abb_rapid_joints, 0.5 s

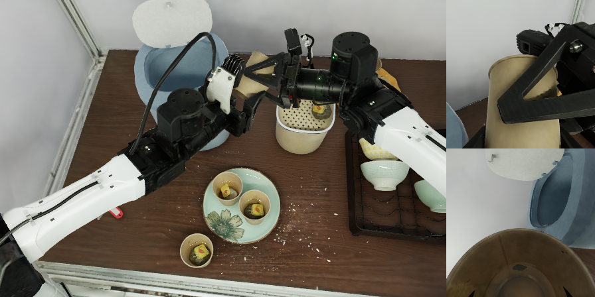R joints 31 115 102 1 -44 67, 429 0 323, 25 95 -16, 22 -22 -95, 65. L joints -46 102 84 9 -7 -1, 412 12 318, 77 -61 -17, -62 -78 -1, 59. Camera -2 7 862, 46 8 -89, 4 -100 -7
T_ROB_R: MoveAbsJ [31.0,114.6,101.6,1.1,-43.5,66.9], vmax, fine, tool0;
T_ROB_R: g_MoveTo 64.8;
T_ROB_L: MoveAbsJ [-45.7,101.7,83.6,8.5,-6.8,-0.6], vmax, fine, tool0;
T_ROB_L: g_MoveTo 58.7;

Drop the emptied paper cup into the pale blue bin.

T_ROB_R: MoveAbsJ [30.7,114.4,101.2,1.0,-44.2,67.1], vmax, fine, tool0;
T_ROB_R: g_MoveTo 85.4;
T_ROB_L: MoveAbsJ [-43.0,101.5,83.7,7.4,-6.3,-0.7], vmax, fine, tool0;
T_ROB_L: g_MoveTo 55.6;
